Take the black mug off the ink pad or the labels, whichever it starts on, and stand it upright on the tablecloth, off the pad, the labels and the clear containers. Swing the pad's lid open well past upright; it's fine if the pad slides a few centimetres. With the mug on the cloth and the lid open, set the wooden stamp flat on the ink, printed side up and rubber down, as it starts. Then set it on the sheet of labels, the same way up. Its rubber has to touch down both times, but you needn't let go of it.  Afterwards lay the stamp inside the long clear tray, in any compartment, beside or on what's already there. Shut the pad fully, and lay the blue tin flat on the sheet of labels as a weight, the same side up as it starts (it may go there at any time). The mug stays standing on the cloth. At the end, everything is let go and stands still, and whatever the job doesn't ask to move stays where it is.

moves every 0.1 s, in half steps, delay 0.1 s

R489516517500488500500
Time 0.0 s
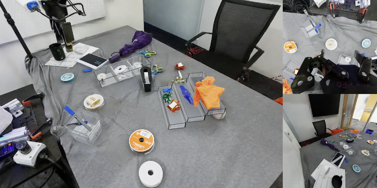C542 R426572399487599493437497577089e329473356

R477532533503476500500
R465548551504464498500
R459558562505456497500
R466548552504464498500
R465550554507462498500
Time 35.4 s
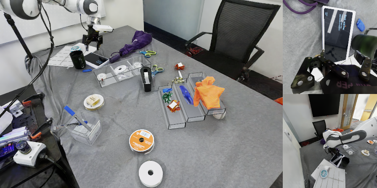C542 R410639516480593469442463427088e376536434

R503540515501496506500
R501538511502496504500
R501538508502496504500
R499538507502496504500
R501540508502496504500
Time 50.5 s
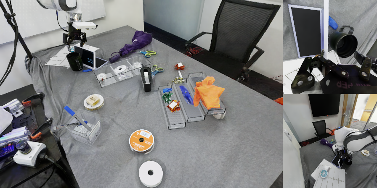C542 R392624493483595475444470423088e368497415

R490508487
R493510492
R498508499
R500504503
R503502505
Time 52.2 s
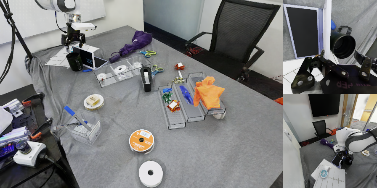C542 R390625491482595475444469423088e367496414

hold
hold
hold
R498464496498500499460
R496434492498500499460
R487430474513498490460
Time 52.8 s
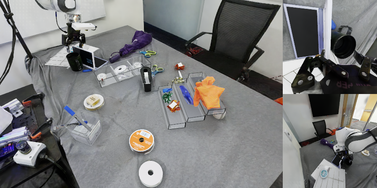C542 R391624491482595474444469423081e367495413

R478436454526498480468
R465458429537496473478
R454478404541496468488
R454508397532498472500
R462526403525498479500
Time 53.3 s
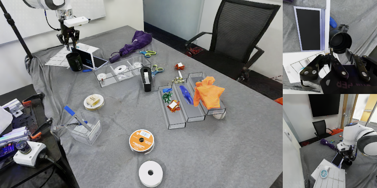C542 R387618489493599490444488418044e360486404

R474526423515500484500
R487530449509502489500
R496528469505502491500
R502524481505502491500
R506524487503502492500
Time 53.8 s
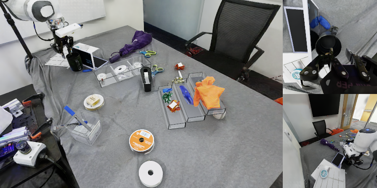C542 R383624479498600497444497417044e355481398

R504524488503502492500
R506526489502502494500
R505526491502502494500
R505526491502502494500
R503524492504502495500
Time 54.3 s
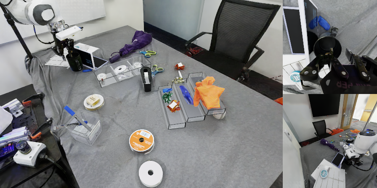C542 R383628479499600498444497417044e356482400

R503518492504502495500
R503512492502502494500
R503508492502502494500
R503504492502502494500
R504504495502500494500
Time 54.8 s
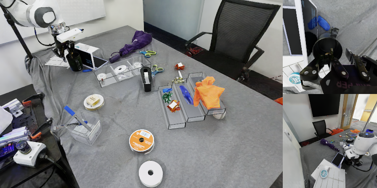C542 R383630479499600498444497417044e357483401

R504504495502500494500
R502504494
R499502494
R498500496
hold
